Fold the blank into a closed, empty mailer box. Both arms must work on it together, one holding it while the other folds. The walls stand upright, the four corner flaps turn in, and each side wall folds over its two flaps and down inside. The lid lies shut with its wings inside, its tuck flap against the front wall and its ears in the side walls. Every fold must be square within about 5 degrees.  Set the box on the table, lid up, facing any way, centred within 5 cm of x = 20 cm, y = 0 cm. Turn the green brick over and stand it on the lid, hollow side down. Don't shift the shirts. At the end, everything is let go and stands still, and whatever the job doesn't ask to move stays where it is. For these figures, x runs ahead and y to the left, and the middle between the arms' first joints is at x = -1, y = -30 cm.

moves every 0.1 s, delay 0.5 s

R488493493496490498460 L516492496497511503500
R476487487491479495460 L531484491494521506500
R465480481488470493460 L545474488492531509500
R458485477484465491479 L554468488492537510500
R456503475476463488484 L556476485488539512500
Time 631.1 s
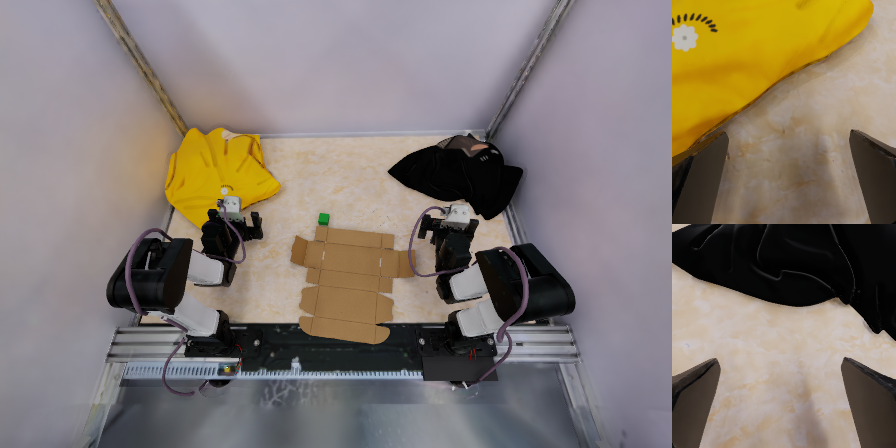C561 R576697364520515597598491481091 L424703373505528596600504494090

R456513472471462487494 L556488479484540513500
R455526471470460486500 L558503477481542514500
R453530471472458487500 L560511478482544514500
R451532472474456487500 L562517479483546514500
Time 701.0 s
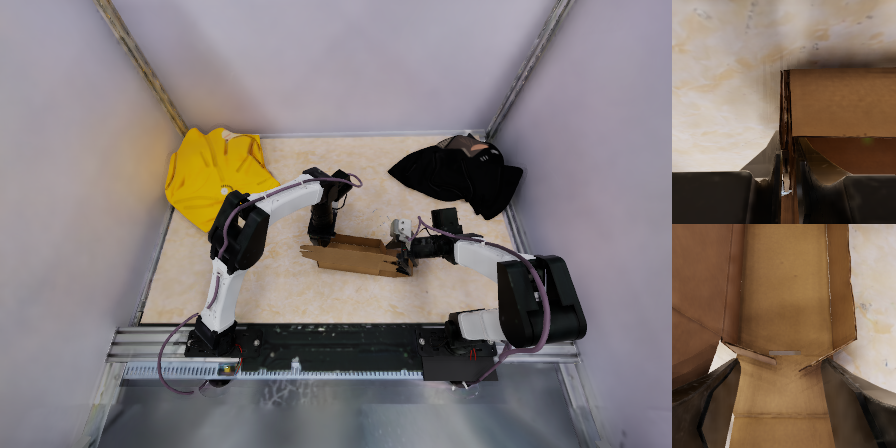C561 R530705336411545512514501599059 L485711346498599489599500485007

R497507506500502497500 L497513495497500502493
R499507505500502497500 L498513494497501502493
R500507504500502496500 L497513495497500502493
R501507504500501496500 L497513495497500501493
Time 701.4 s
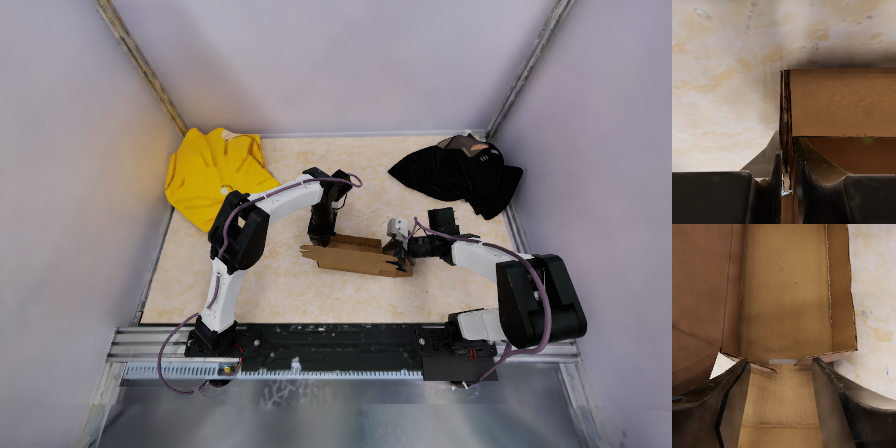C561 R528704336411545512514501599047 L485711346498599489599500485007

R519501504500504493500 L497513495497500502493
R538494505499506491500 L498513494497501502493
R554486505499508488500 L498513494497501502493
R563478508500508488500 L497513495497500502493
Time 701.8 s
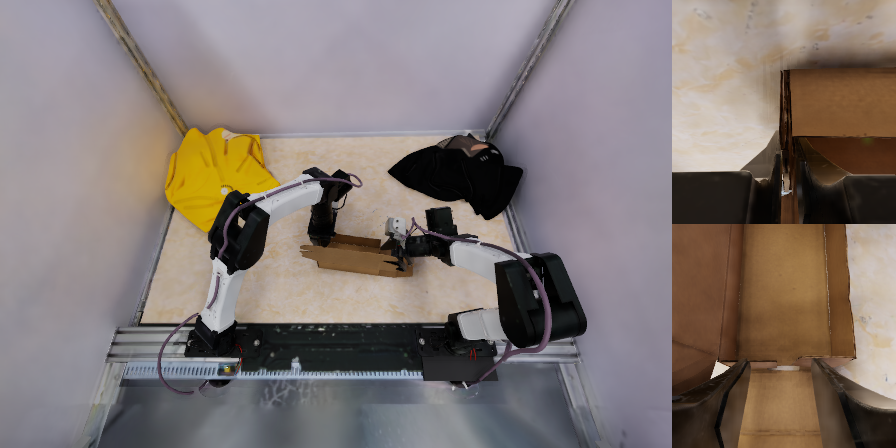C561 R527704337411544512514501599047 L485711346498599489599500485007

R543484501492512485540 L497513495497500502493
R523495493482518483540 L497513495497500502493
R507502490475523482533 L497513495497500501493
R504501495473529481506 L497513495497500501493
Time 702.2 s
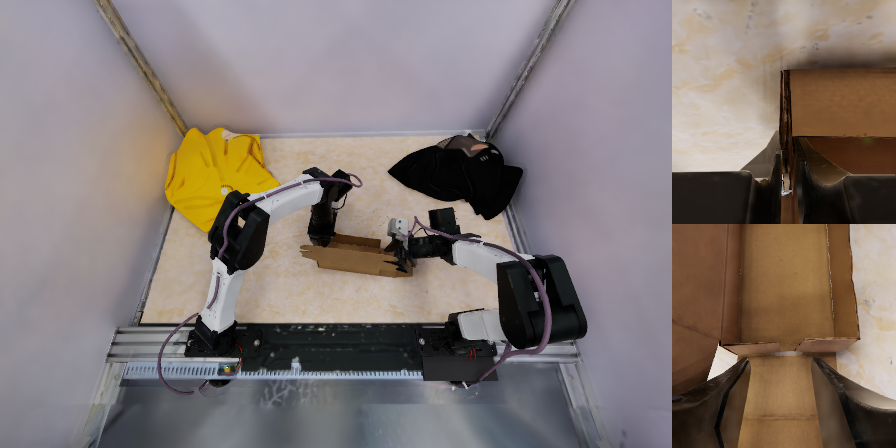C561 R532705337414548515518503598047 L485711346498599489599500485007

R508501502472535480500 L497513495497500502493
R510500506472538479500 L498513494497501502493
R510499507473540478500 L498513494497501501493
R511501506472540478500 L497513495497500501493
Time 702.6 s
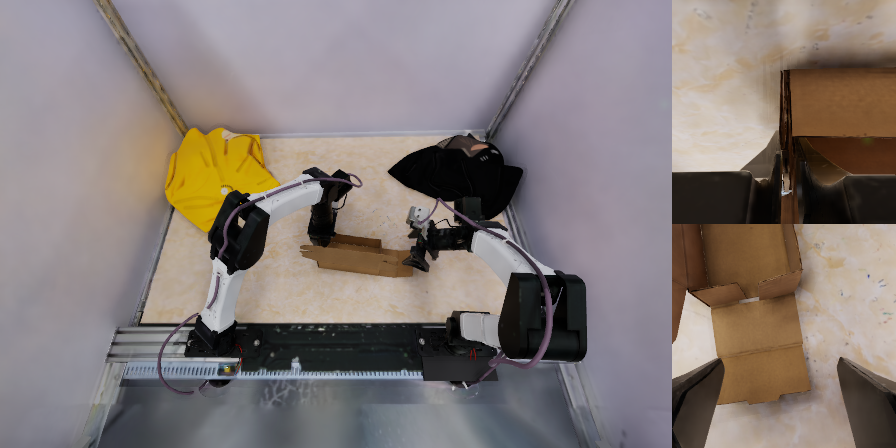C561 R544700339423559523532505595086 L485711346498599489599500485007

R511502504472540478500 L497513495497500502493
R511502502472540478500 L497513494497500502493
R511500501473539477500 L498513494497501502493
R510500500474538477500 L497513495497500502493
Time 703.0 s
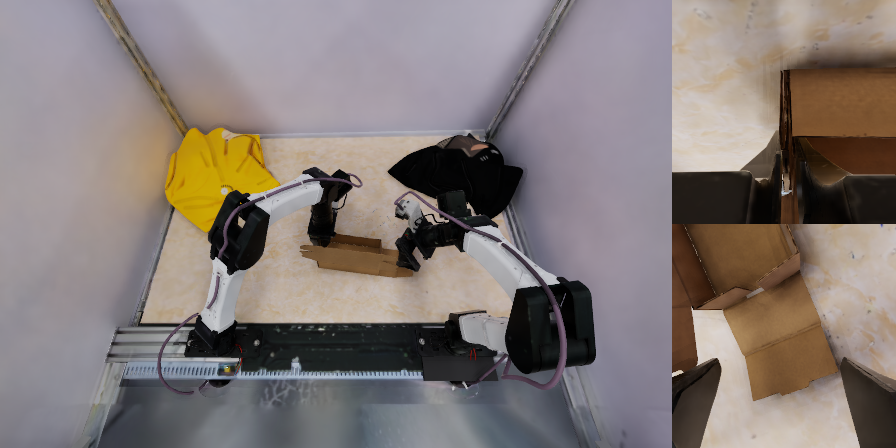C561 R543700338440576524557520580090 L485711346498599489599500485007

R510499499474538477500 L497513495497500501493
R510498497474537477500 L497513495497500502493
R510497495473537477500 L498513495497501502493
R509496494473536476500 L498513494497501502493
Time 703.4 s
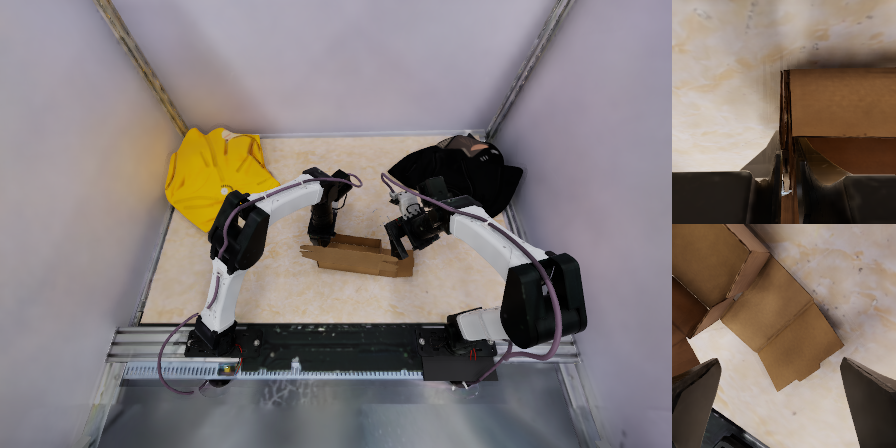C561 R544700339462591517583526550090 L485711346498599489599500485007

R509496493480526481500 L497513495497500501493
R509496491487516486500 L497513495497500501493
R509495490493507490500 L497513495497500502493
R508494494497503492500 L498513494497501502493
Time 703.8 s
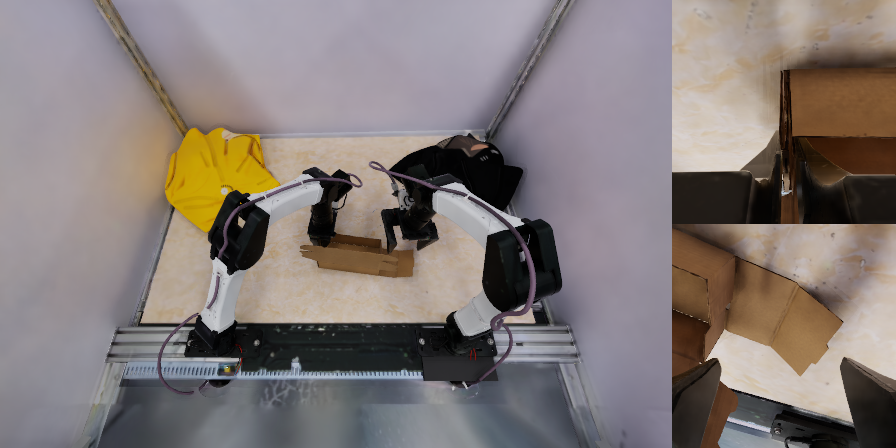C561 R544701341481598502597519513090 L485711346498599489599500485007

R507495498498501493500 L498513494497501502493
R506496499499500494500 L497513495497500502493
R505497500500500495500 L497513495497500501493
R504499499499499497500 L497513495497500502493
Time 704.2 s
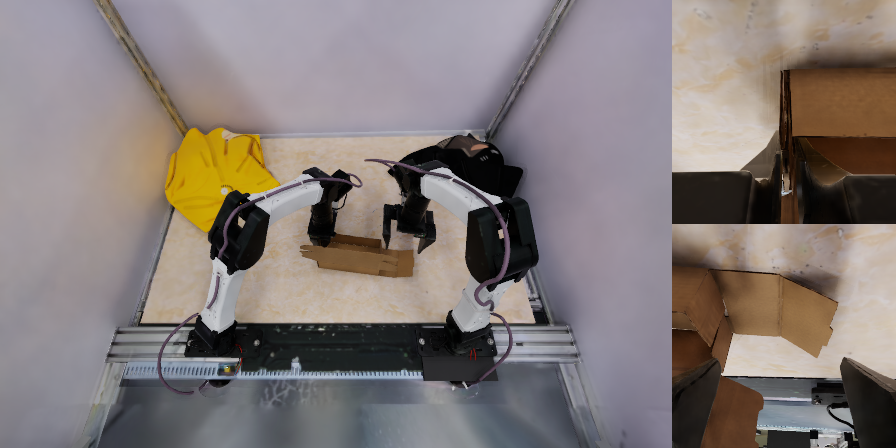C561 R544701340491599486599507487090 L485711346498599489599500485007

R503500499 L497513495497500502493
L498513494497501501493
L497513495497500501493
L497513495497501502493
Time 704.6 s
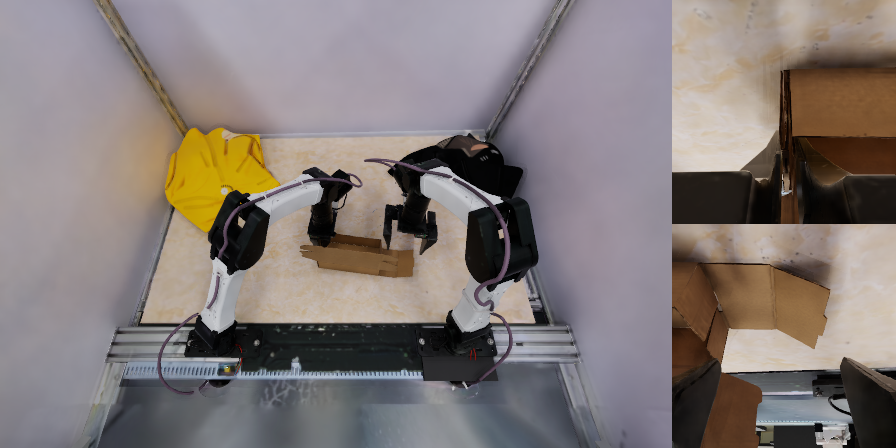C561 R545700340495599485599503484090 L485711346498599489599500485007

L498513494497500502493
L498513494497501501493
R501504497501500500473 L497513495497500501493
R503507494501500500473 L497513495497500502493
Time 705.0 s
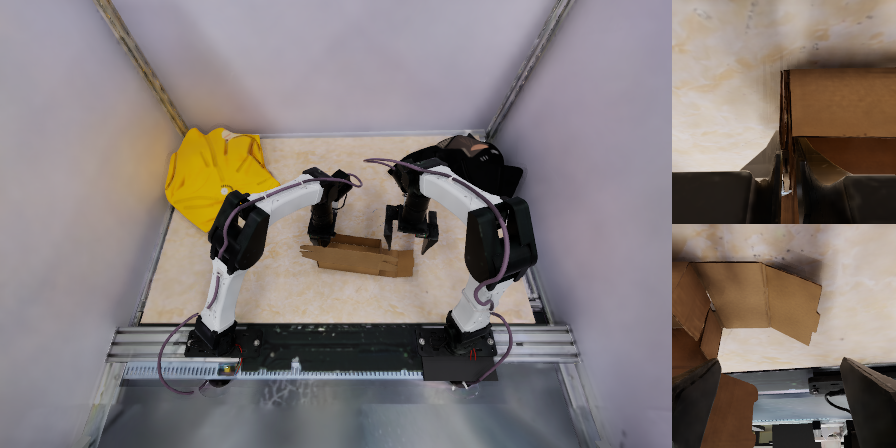C561 R546700339498599484599500484090 L485711346498599489599500485007

R505510490501499500480 L498513495497500502493
R506512487 L498513494497501502493
R505515492 L497513495497501502493
R502517498504500502500 L497513495497500502493
R501520502505500502500 L497513495497500502493
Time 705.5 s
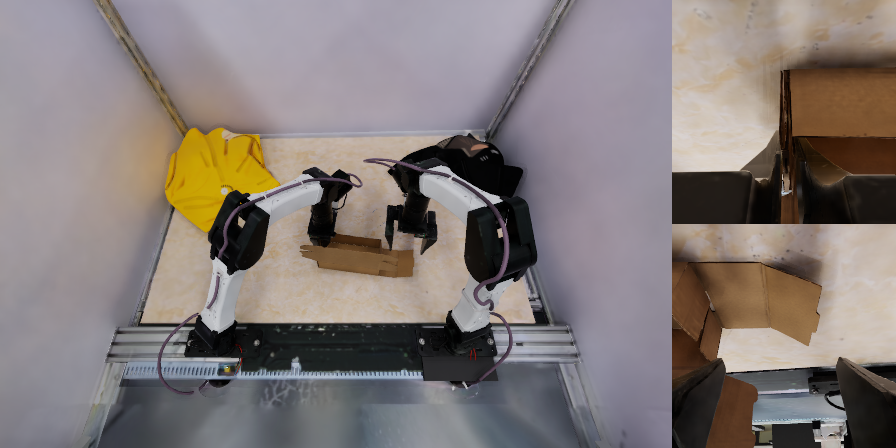C561 R546700339498599484599500484083 L485711346498599489599500485007

R500523503504500502500 L497513495497500502493
R500525503503500501500 L497513495497500502493
R500527503 L497513495497500501493
R498522502502500501489 L497513495497500501493
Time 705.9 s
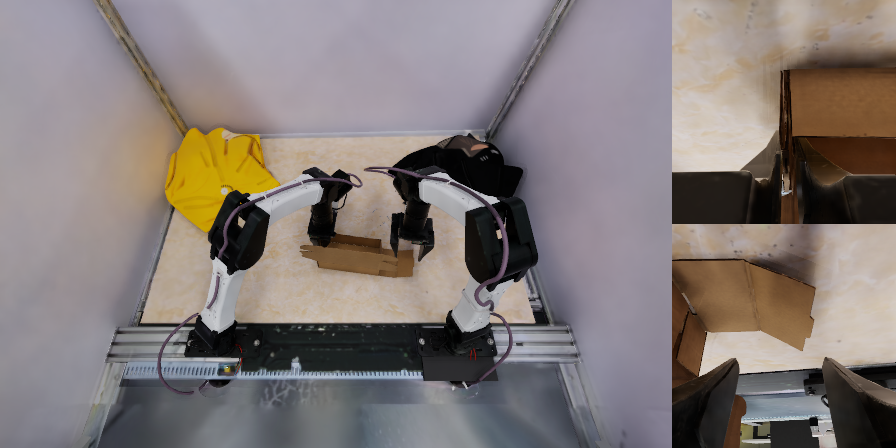C561 R547704335499598480599498485063 L485711346498599489599500485007

R496515501502500501489 L498513494497501502493
R496508502502500501492 L498513494497501502493
R497506500 L498513494497501501493
R497501499501500501494 L497513495497500502493
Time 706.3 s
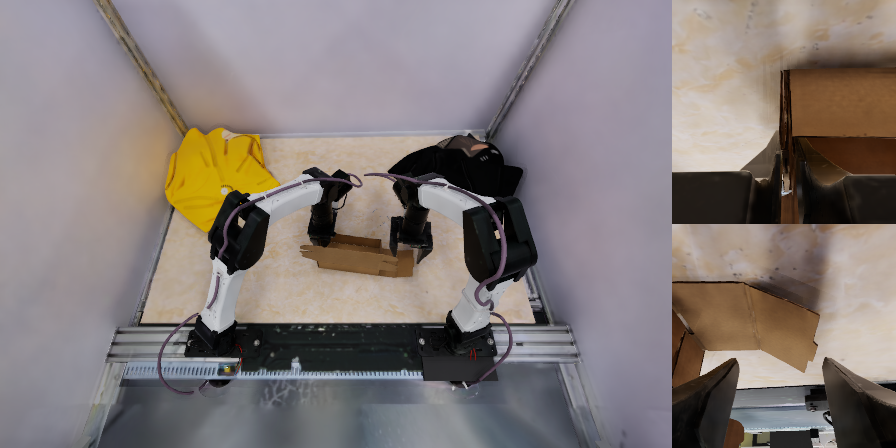C561 R547710335498598483599499485063 L485711346498599489599500485007

R495497499501500501494 L497513495497500502493
R493493499501500501488 L497513495497500502493
R491490500501500501491 L497513495497500501493
R489488501501501502485 L497513495497500502493
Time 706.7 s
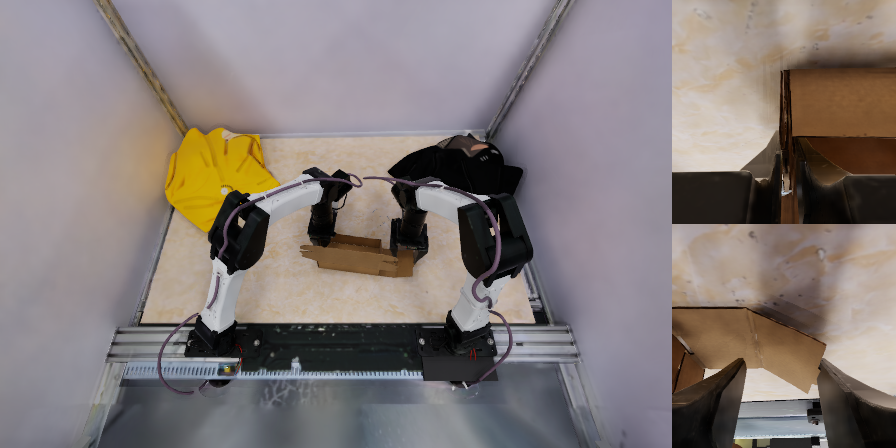C561 R547713336498599484599500485053 L485711346498599489599500485007

R489487501501501502490 L498513495497501502493
R489489500500502502484 L498513494497501501493
R489490499500502502490 L497513495497500501493
R491495499500502502484 L497513495497500502493
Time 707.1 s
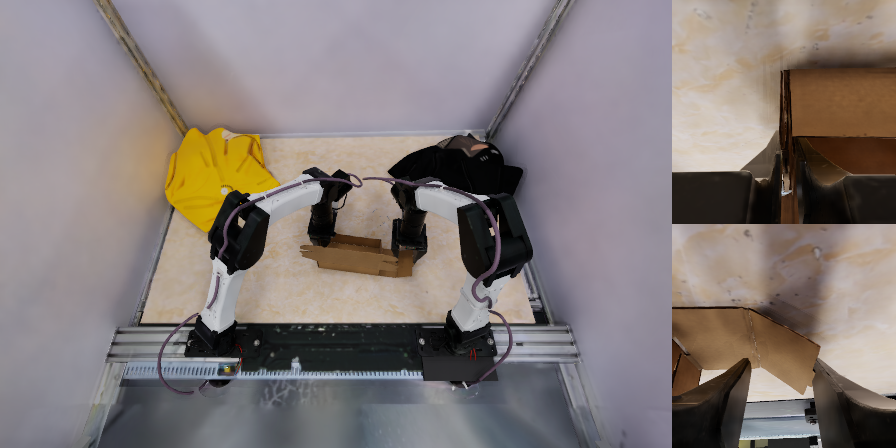C561 R547713336500599484599498486043 L485711346498599489599500485007

R494501498500502502490 L497513494497500502493
R495502498499502502493 L498513494497501502493
R496502498 L497513495497500502493
R496502498499502502487 L497513495497500501493
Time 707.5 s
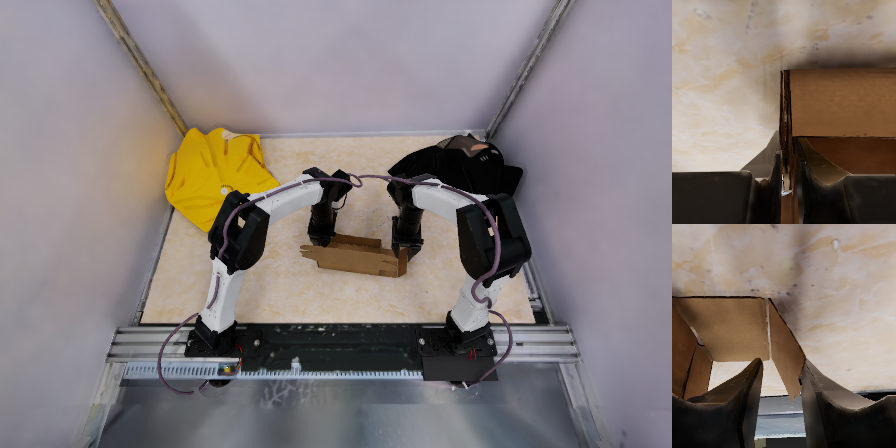C561 R544710337500599485599498487026 L485711346498599489599500485007

R495501498500502502487 L497513495497500501493
R495501498500502502494 L497513494497501502493
R496501497 L498513495497501502493
R497501497 L498513495497501502493
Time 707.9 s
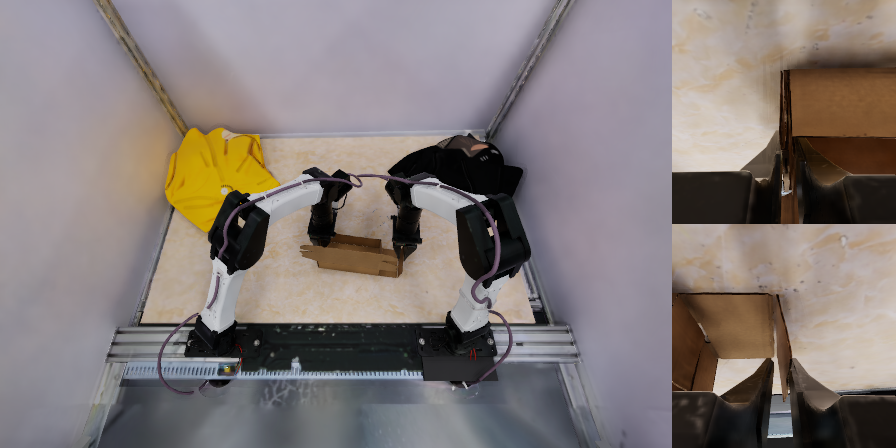C561 R544710337500599485599498487013 L485711346498599489599500485007

R497501497 L497513495497500502493
R496496498 L497513495497500502493
R496490498 L497513495497500502493
R493483498 L497513495497500502493
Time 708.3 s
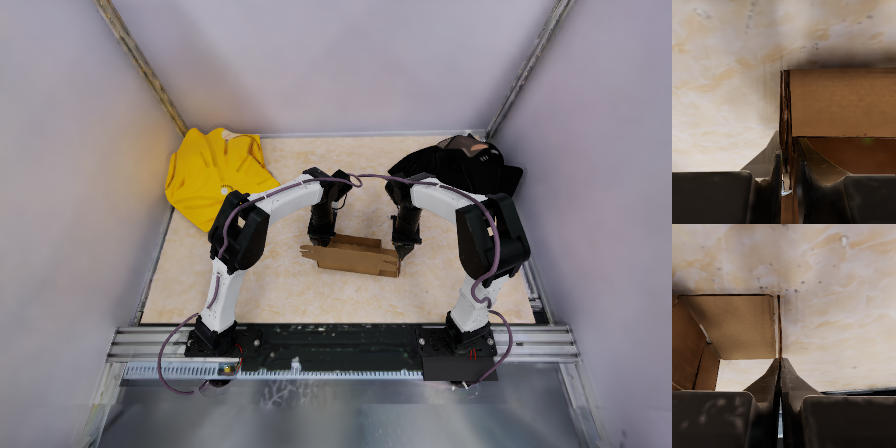C561 R543710337500599485599498486001 L485711346498599489599500485007

R491476499 L497513495497500502493
R487470499 L497513495497500502493
R483467500 L497513495497500502493
R478469501500500503500 L497513495497501502493
R474472501501500504500 L497513495497500502493
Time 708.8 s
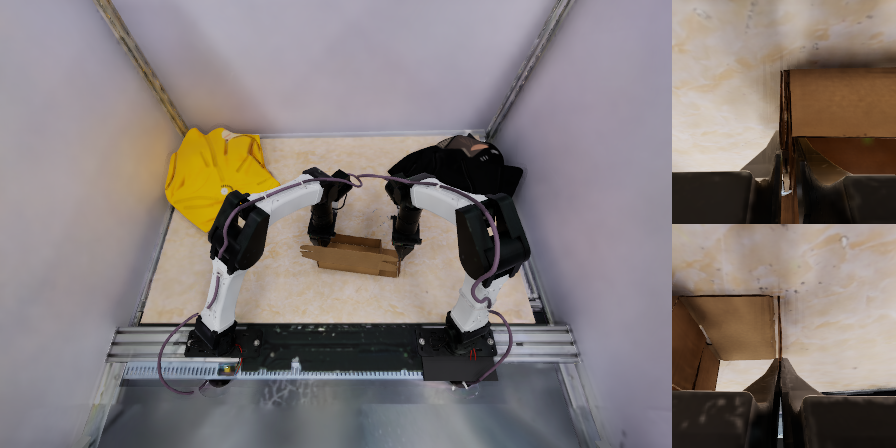C561 R543710337500599485599498485001 L485711346498599489599500485007

R472478502501500504500 L497513495497500502493
R473484501501500504500 L498513495497500502493
R476489501500500504500 L498513495497501502493
R479493500499500504500 L498513495497501502493
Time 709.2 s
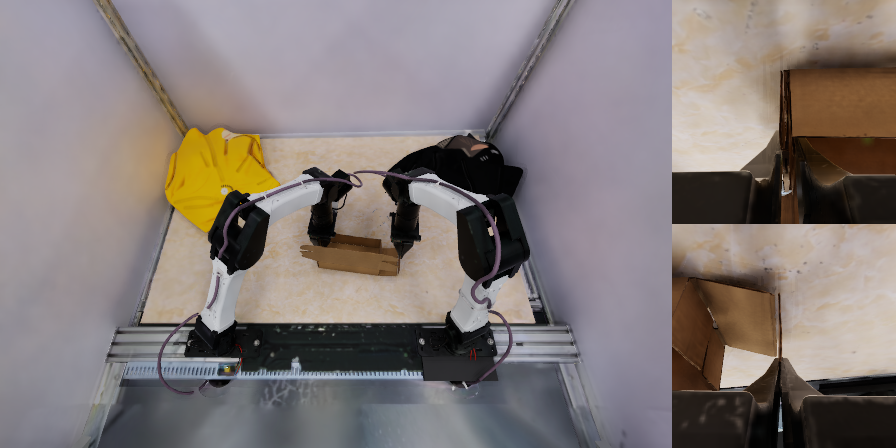C561 R542705337502599484599496485001 L485711346498599489599500485007

R481497500499500504500 L497513495497500502493
R482499500498500504500 L497513495497500502493
R483501500498500503500 L497513495497500502493
R484502500 L497513495497500502493
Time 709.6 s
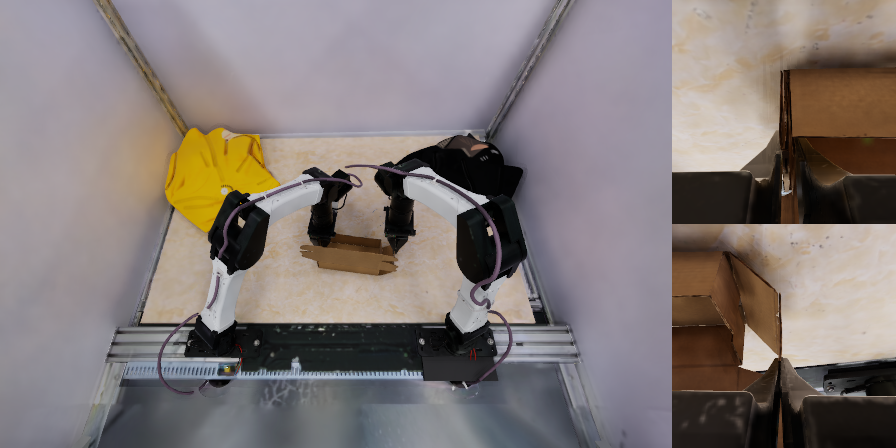C561 R537699338502599485599496485001 L485711346498599489599500485007

R488503499 L497513495497500502493
R492504499 L497513495497500502493
R496505498 L497513495497500502493
R498505498 L497513495497500502493
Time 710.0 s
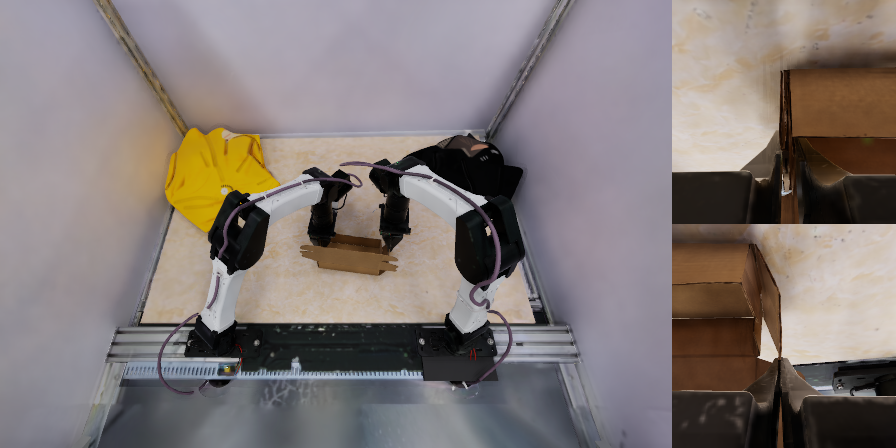C561 R533697339499599486599499485001 L485711346498599489599500485007

R499505498 L497513495497500502493
R499505498497500498500 L498513495497501501493
R500505498497500498500 L498513495497500501493
R501505497498500498500 L498513495497500502493
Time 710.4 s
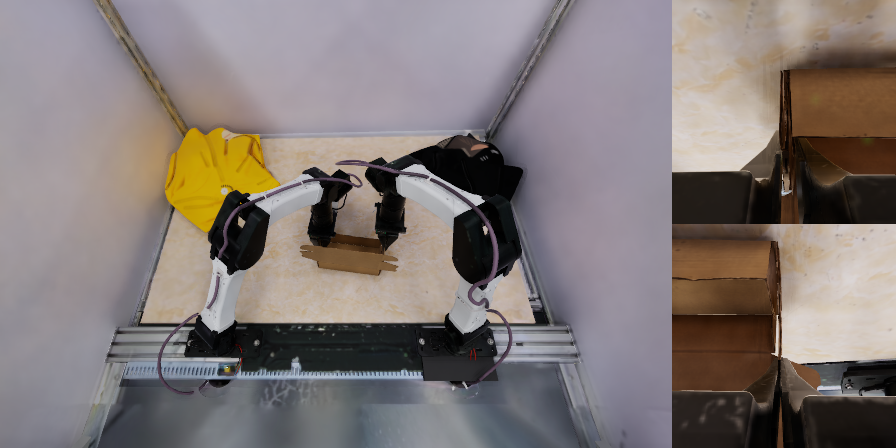C561 R530696339497599487599501485001 L485711346498599489599500485007

R503505497498500497500 L498513495497500502493
R504505497498500497500 L498513495497501501493
R504505497498500497500 L497513495497500502493
R504505497498500497518 L497513495497500502493
